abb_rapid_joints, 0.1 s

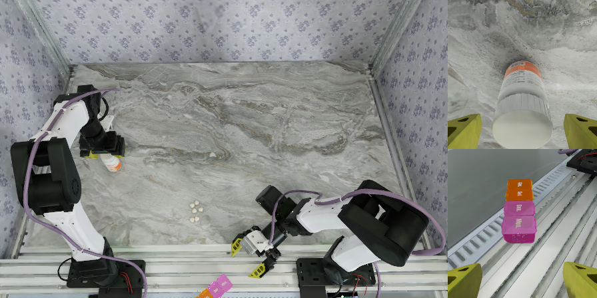R joints 48 84 17 -2 -64 -67, 18 -60 45, -57 71 -41, 79 62 -1, 62. L joints 5 105 77 -63 1 5, 327 339 79, -1 0 -100, 2 -100 0, 61. Camera -164 -15 963, 50 0 -87, -1 -100 -1
T_ROB_R: MoveAbsJ [48.2,84.2,16.6,-2.1,-63.9,-67.0], vmax, fine, tool0;
T_ROB_R: g_MoveTo 61.8;
T_ROB_L: MoveAbsJ [4.6,104.7,77.5,-63.2,0.6,5.2], vmax, fine, tool0;
T_ROB_L: g_MoveTo 60.9;

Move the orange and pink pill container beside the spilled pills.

T_ROB_R: MoveAbsJ [50.3,85.5,15.1,4.4,-63.1,-62.9], vmax, fine, tool0;
T_ROB_R: g_MoveTo 62.4;
T_ROB_L: MoveAbsJ [4.6,104.0,80.2,-66.5,0.5,5.2], vmax, fine, tool0;
T_ROB_L: g_MoveTo 62.0;
